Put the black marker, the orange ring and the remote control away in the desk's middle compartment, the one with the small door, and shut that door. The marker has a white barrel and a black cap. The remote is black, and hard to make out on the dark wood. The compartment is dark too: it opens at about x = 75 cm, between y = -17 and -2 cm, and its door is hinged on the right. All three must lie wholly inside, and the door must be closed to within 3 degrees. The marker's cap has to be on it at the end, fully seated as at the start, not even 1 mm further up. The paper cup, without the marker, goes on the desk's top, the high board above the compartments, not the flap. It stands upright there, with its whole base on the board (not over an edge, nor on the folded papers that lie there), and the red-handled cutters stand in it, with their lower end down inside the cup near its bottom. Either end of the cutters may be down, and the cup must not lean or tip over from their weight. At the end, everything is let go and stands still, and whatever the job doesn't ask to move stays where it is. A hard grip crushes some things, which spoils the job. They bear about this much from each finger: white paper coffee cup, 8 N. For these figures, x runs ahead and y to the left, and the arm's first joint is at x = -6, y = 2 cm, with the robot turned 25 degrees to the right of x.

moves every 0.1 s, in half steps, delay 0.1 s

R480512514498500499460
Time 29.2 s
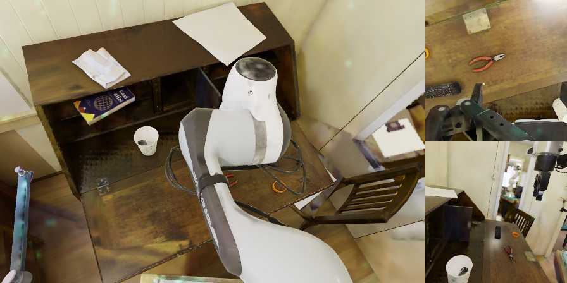C561 R529669329501600496401501485088e544597213

R461524530498500499460
R426544555496502499460
R398560577494504500460
R377568594492508499462
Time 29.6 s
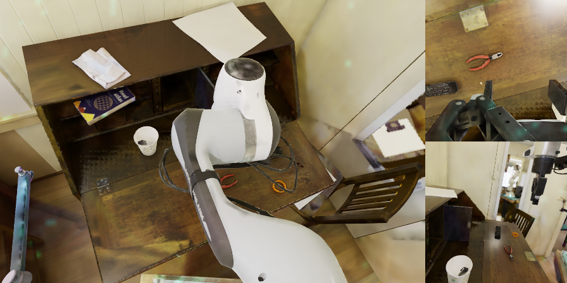C561 R524673332503600496401502485062e543596218

R366574605489510500472
R359574611489516500482
R358574615490520503491
R359574618491526501500
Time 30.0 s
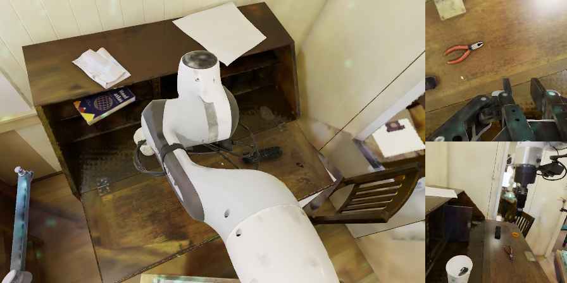C561 R506685343503600492401502489028e540594237

R362574617493530502500
R362574617494536500500
R360574616496540500500
R365572609496546500500
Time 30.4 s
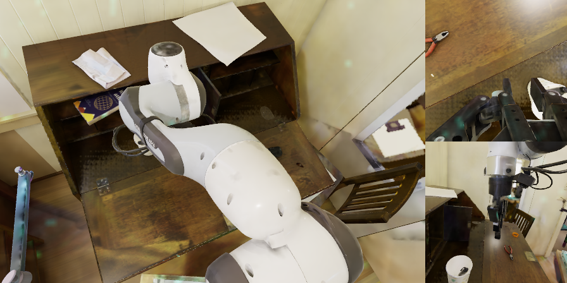C561 R487696357501599488400501504028e536598260

R369568604497550501500
R391554589497546501500
R411542576499540502500
R445522556502528501500
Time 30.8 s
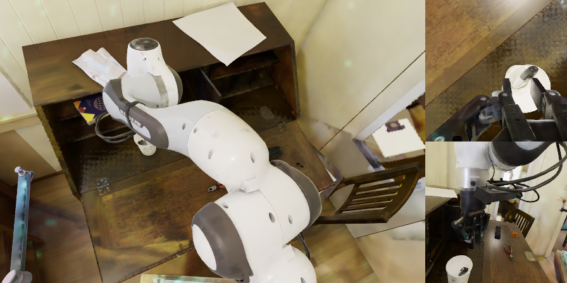C561 R469707368496599486403500526028e532606278

R470506540503516499500
R487494527503508497500
R495490519503506497500
R496490516
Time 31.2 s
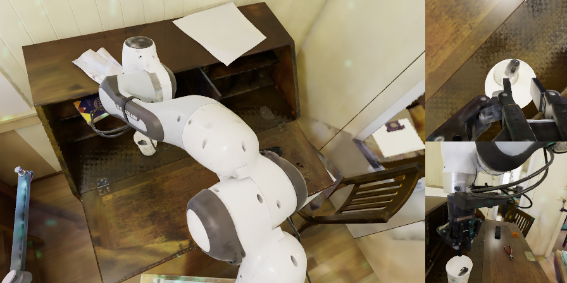C561 R464710373494599486406499534028e530611284

R498492512
R499496508
R500498504
hold
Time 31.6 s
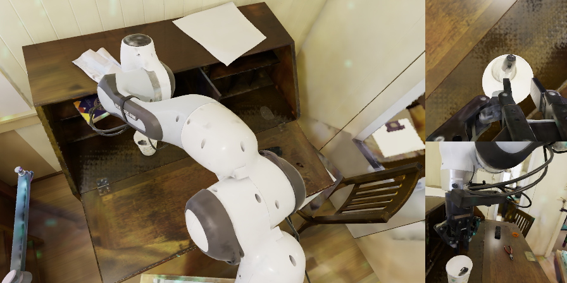C561 R463709374494599487406499535028e529611284

hold
hold
hold
hold
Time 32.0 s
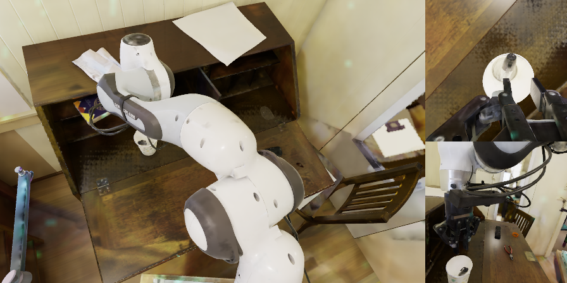C561 R464709374495599487407500536028e529611285

hold
R499518487499508502500
R497538473497518501500
R495558468497518501500
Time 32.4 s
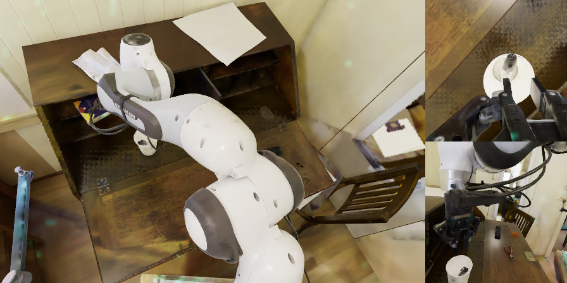C561 R464709374495599486407501537028e529611285

R493572467499516504500
R490572475500510504500
R493566480502508505500
R493552485502506505500
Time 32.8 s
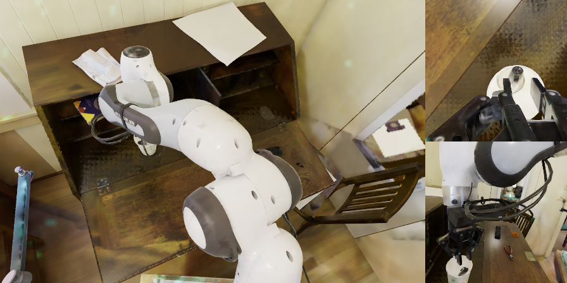C561 R463718370496599485410503543028e528612286

R494542487502504505500
R497526492502504505500
R496516494504502506500
R498508495504502506500
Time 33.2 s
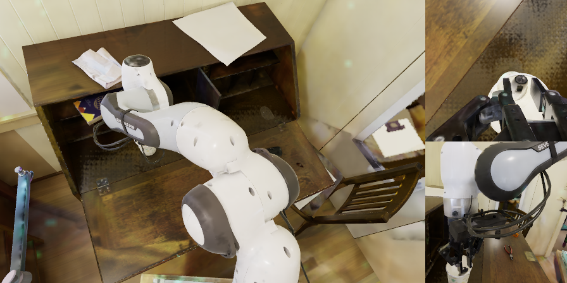C561 R463724369496599484410503543028e528613287

R498504495504502506500
R498504495502502505500
R498504493502502505500
R498502493
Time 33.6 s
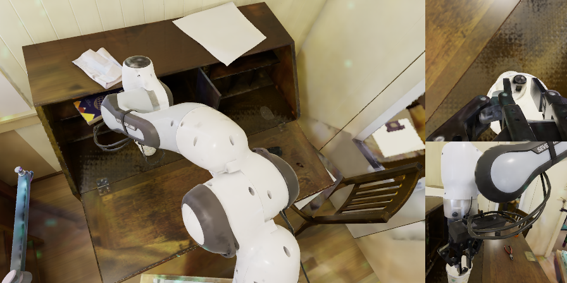C561 R463725370495599485410502544028e528613287

R501498492
R503494493
R504492495
R503492497
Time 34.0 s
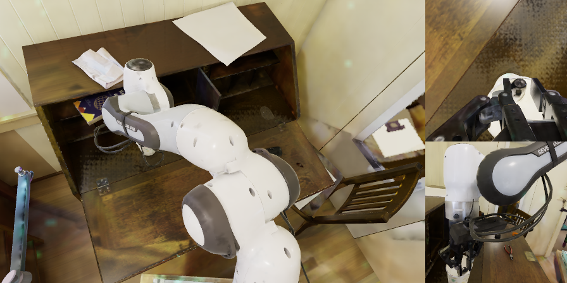C561 R462726369493599485411500545028e528613287

R503496499
hold
hold
hold
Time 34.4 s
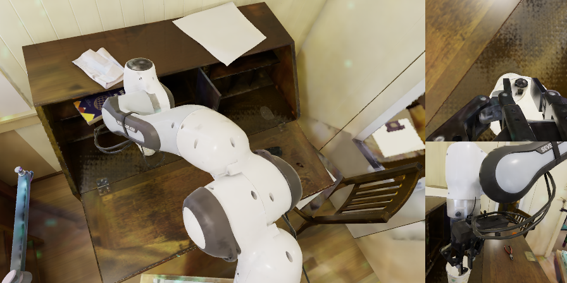C561 R463725369493599486411500545028e528612286

hold
hold
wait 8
R499502502500500500472
R499502504500500500472
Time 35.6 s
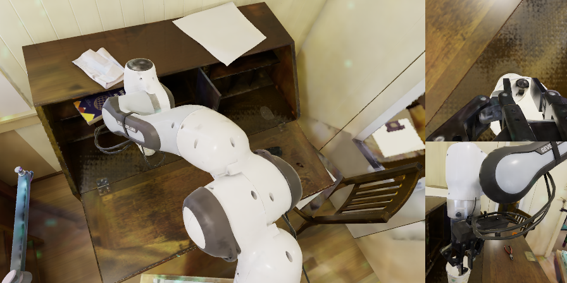C561 R463725368493599486410500544027e528612286

R499500504500500500474
R499500504500500500479
R499500504500500500479
R499500504500500500479
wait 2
R496474499
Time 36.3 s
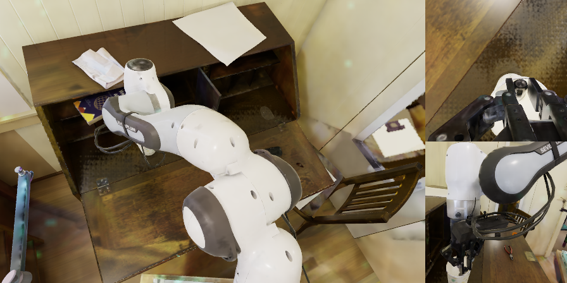C561 R463725369493599486410500544022e528612286

R496450494
R495406485
R495370474
R498346467
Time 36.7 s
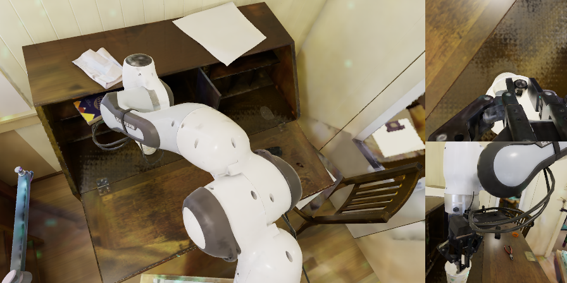C561 R461720370492599486410499544022e528611285

R500336461
R511358472506500496490
R521382484513500494490
R543416510527496491490
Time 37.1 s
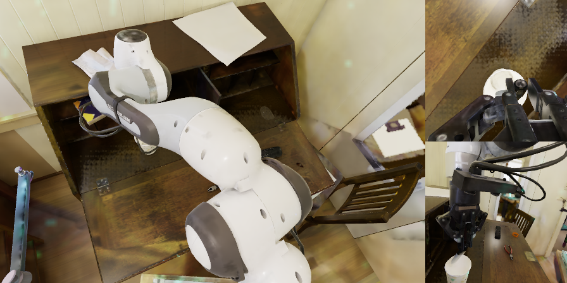C561 R460698369492599489410497543022e529606278

R564438533539492487490
R589478557549484484490
R607510568554476486490
R616550572549468489490
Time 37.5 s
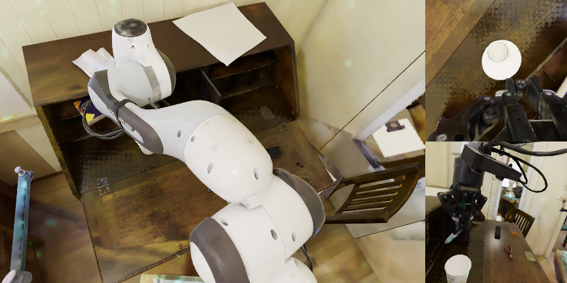C561 R466689377495600507408492538022e531603272

R619576569544464491490
R617594564539458493490
R611602561535452492490
R600602559538444489490
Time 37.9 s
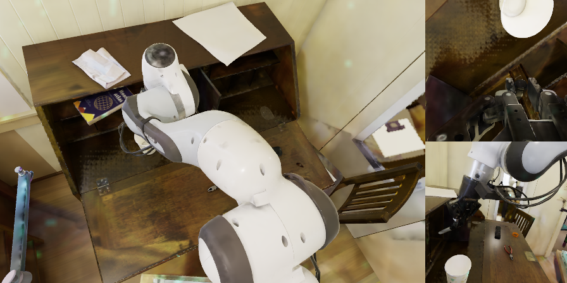C561 R481700392494596528403488519022e535602272

R589602559541438488490
R570588548544438487490
R556572538544442487490
R536550522537452488490
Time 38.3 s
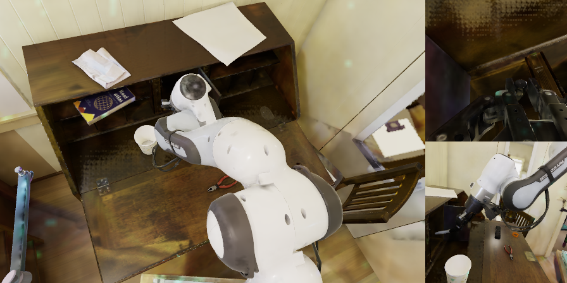C561 R495715403487588545401492488022e539605278

R522530510530462490490
R509512499519474494490
R501500492512484496490
R498492489505490498490
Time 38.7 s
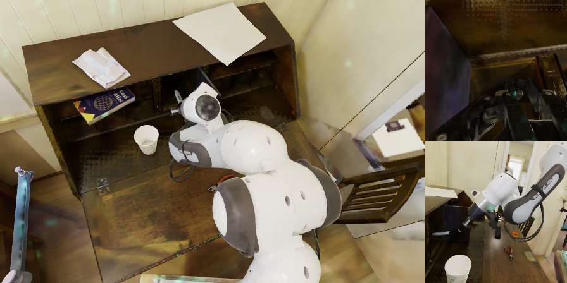C561 R499722407482582554404498471022e541609284

R495490485503494497490
R495492485
R497492484
R497492484
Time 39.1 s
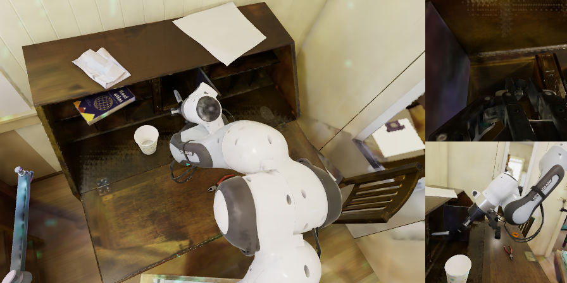C561 R499721407481581555405499468022e542609284

R499494485
R502492488
R501494492
R501496496
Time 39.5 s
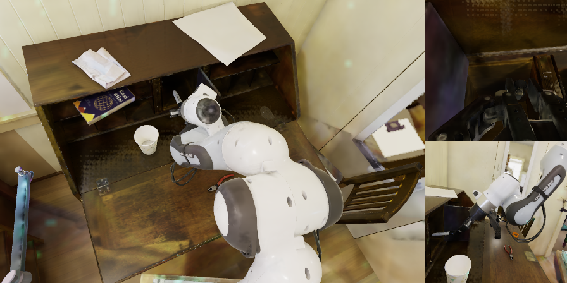C561 R499721406481581555406500467022e542608284

hold
hold
hold
hold
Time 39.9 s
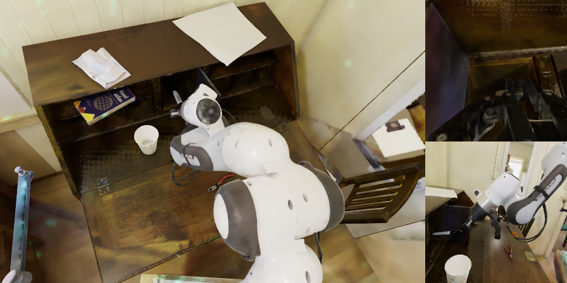C561 R499720405481581556406501467022e541608283

hold
hold
hold
hold
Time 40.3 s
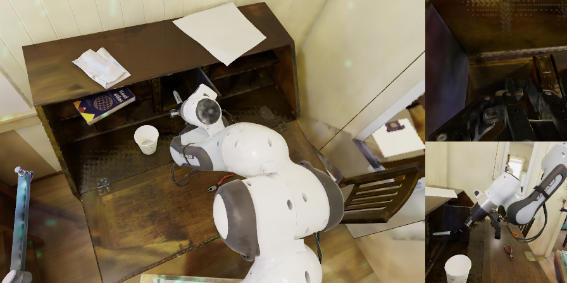C561 R499720405481581555405500468022e541608283

R492516521507496505490
R484532541514492509490
R476558570525484518490
R468582595532478523490
R465598615535476526490
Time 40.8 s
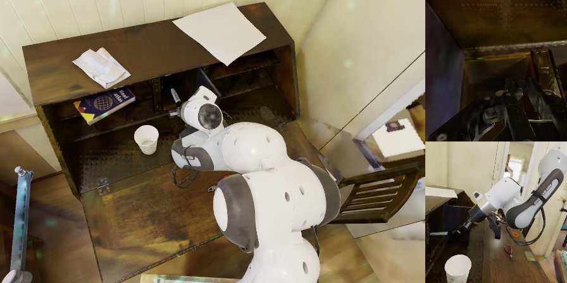C561 R497723408475576560407498464022e542612288

R464602630537476527490
R457594636533480525490
R454582639532482523490
R452566632527488519490
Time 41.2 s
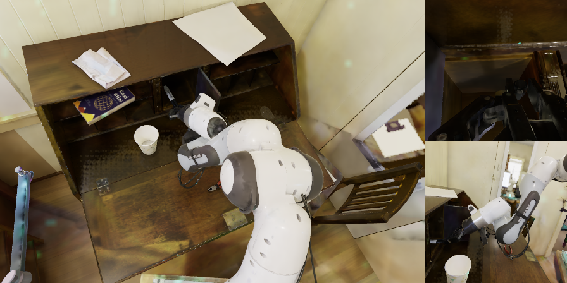C561 R491737420460564566412494453022e548631305

R458550623524492516490
R468538606519498512490
R477528588514500508490
R492516566511502504490
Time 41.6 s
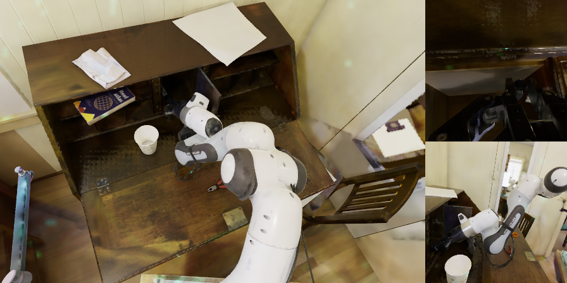C561 R484746432453557568415492448022e550650314

R501506549508502501490
R505500538506502500490
R506496530
R507496526
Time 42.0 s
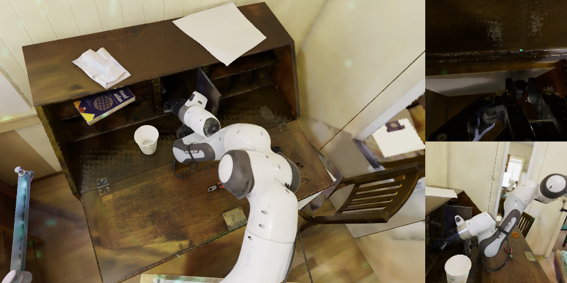C561 R482748436453554569415492448022e550656316

R509498523
R507500520
R508502514
R506502507
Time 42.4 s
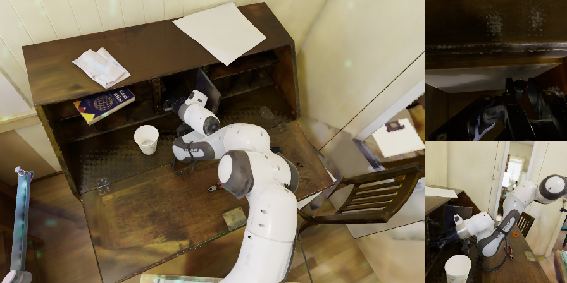C561 R482748438453553570415494448022e550658317

R506502502
R504500500
hold
hold
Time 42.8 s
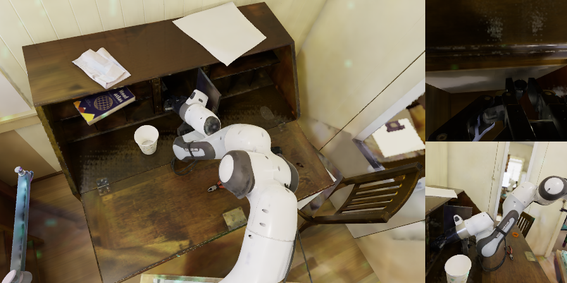C561 R483748439453553571415494448022e550659317

hold
hold
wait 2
R500500496500500500514
R500500496500500500511
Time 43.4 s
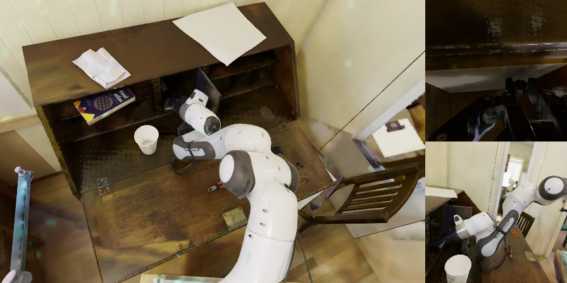C561 R483748440453553571415493448022e551659317

R500500496500500500511
hold
R500500496
R500500496
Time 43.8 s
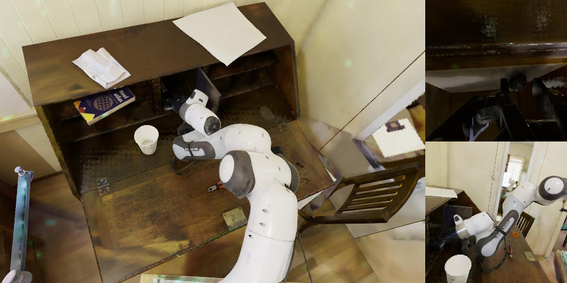C561 R483748440453553571415493448033e551659317

hold
hold
hold
hold
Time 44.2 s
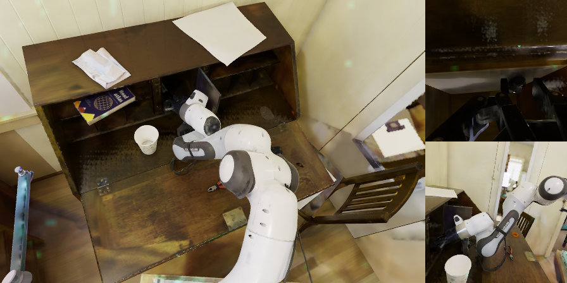C561 R483748439453553571415493448033e551659317

R500496500
R500496500
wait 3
R508486486
R516476474
R528460455497500497500
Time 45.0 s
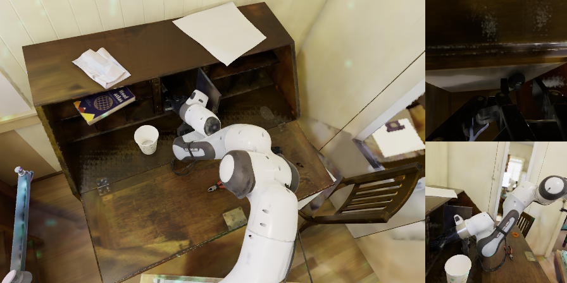C561 R483747439453552571415493448033e551657316

R537450437494502493500
R548442418487506489500
R555440399482510485500
R554440390479512481500
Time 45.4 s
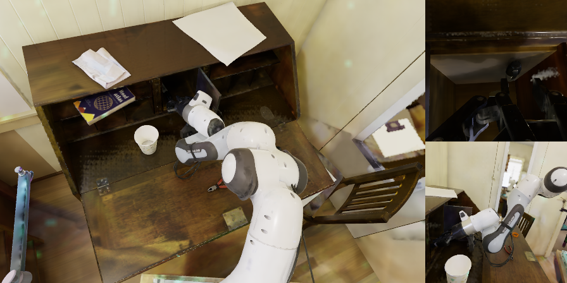C561 R488741433455554571414495450033e550646313

R552440385478512479500
R540452395479510481500
R533464408480508484500
R518484434485504490500
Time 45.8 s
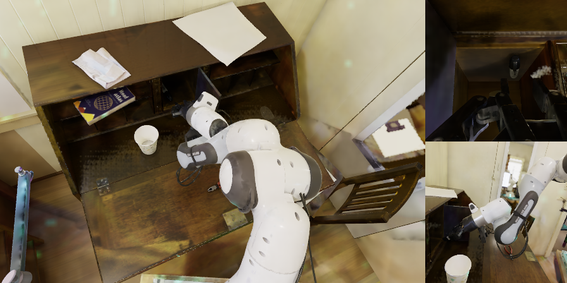C561 R496732420464562570411499455033e547628303

R508498456487502495500
R498510476490502498500
R494516487492500499500
R489516494492500499500
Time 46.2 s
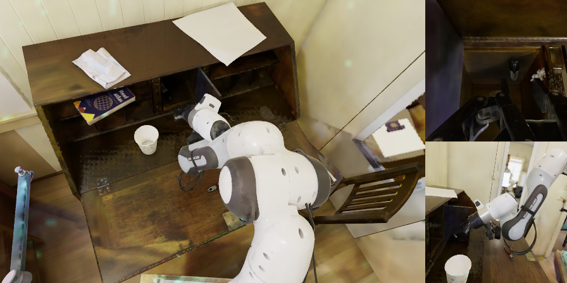C561 R499729414468565569410501456033e546620298

R487512495494500500500
R485508499
R489504502
R492500503
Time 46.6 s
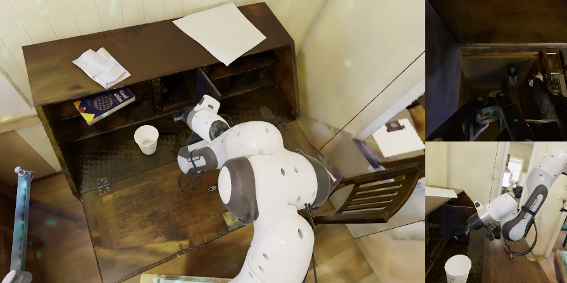C561 R498731413468567567410500457033e545620297

R498498506
R500496506
R502498507
R500498504
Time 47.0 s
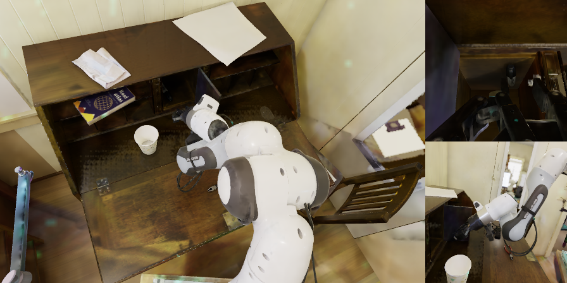C561 R497731413468567567410500457033e545620297

hold
hold
hold
hold
R496504494489508502540
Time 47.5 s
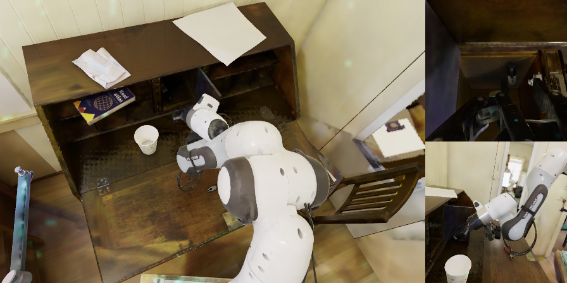C561 R497730413468567567410500457033e545620297

R494506487478516502540
R488504476463528507540
R480498467453538512540
R475494458445546520535
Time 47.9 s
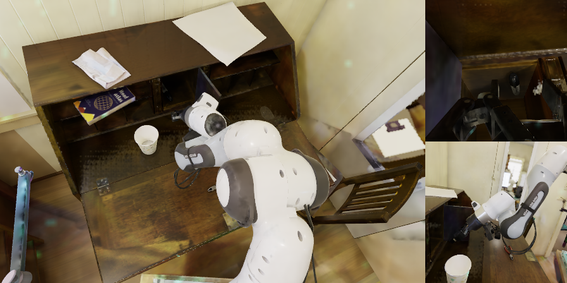C561 R497733412472575560407494465059e544619296

R475494452441550525525
R479498449441554531516
R485502449443556536507
R491508450447558538500
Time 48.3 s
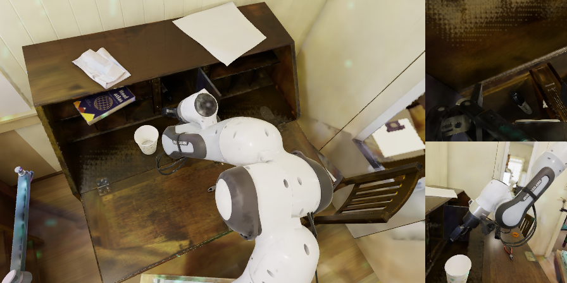C561 R494732406476587543403476495089e543614291

R491510450446558540500
R490512447448558542500
R486508446448558542500
R485506449447556544500
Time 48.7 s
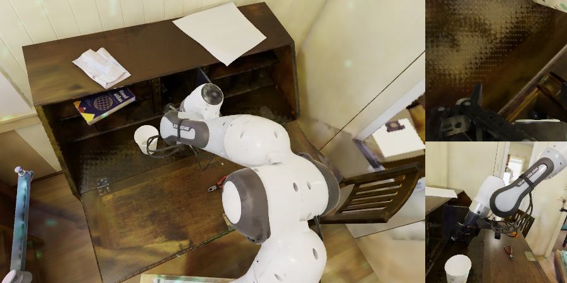C561 R493734398470592526413462531089e546613290

R484504451448556547500
R483502455449554551500
R483502459450552554500
R483506461452552559500
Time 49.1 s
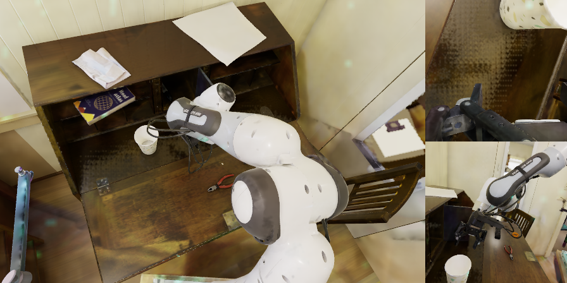C561 R492735390456589512435459564089e550613289

R482508463453552561500
R480510462452552559500
R478510462453552557500
R476508461449552556500
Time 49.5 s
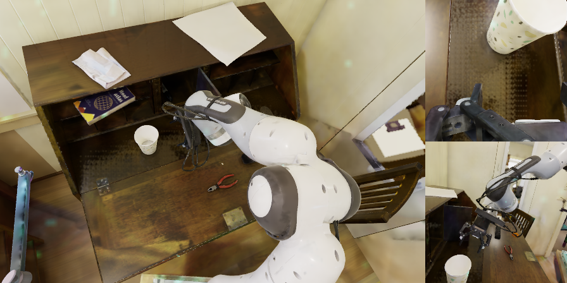C561 R490736384435576506466464587089e558615290

R473506460447552555500
R473506460450548554500
R473504460452544553500
R476502467461534545500
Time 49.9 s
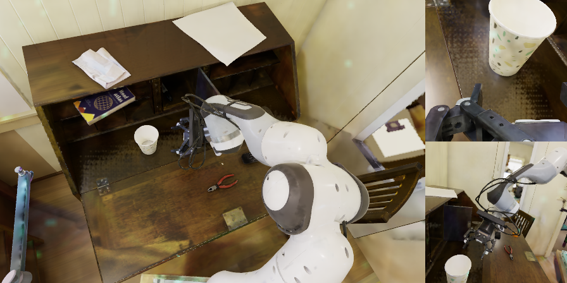C561 R487737378419558507496483599089e565618292

R480500473470528540500
R486498486481518527500
R489496494489512517500
R492494499496508509500
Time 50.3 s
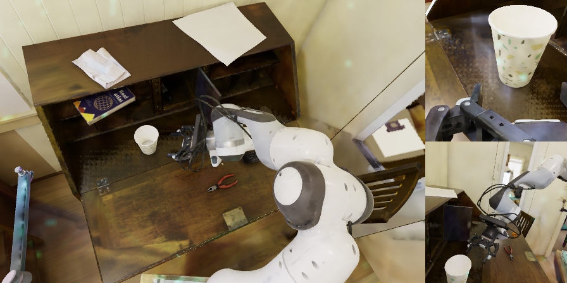C561 R485738374411545509509498600089e571622293

R493490502498508506500
R493490502498506506500
R498494499499506504500
hold
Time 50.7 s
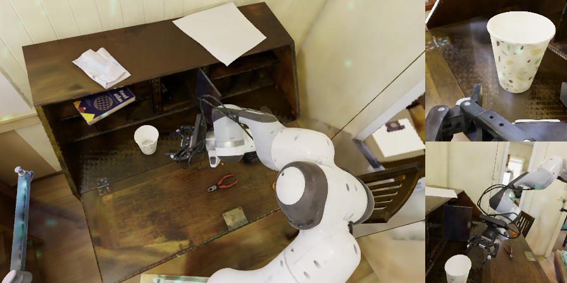C561 R484737374410542510511500599089e572622294

R505504498
R503506499
R502506501
R499506502
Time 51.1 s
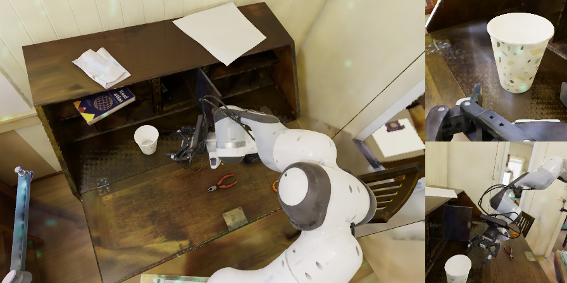C561 R484737374410541511513502599089e573622293

R499504502
hold
hold
hold
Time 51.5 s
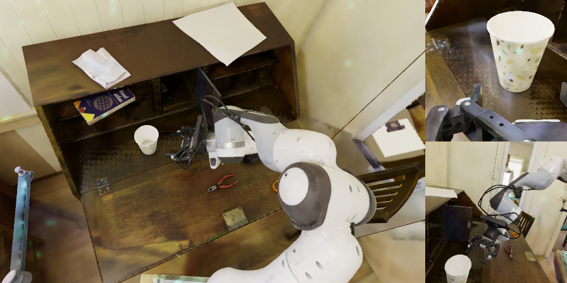C561 R484737374410542511513501599089e573623293

hold
R481510506
R463520512
R442530517501498498500
R429536524
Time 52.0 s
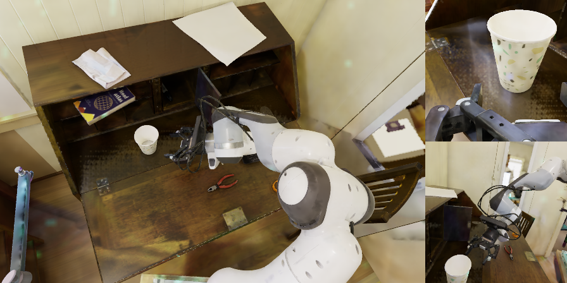C561 R482738374410542511513501599089e572624294

R425532529
R426528532
R437522530
R446518529
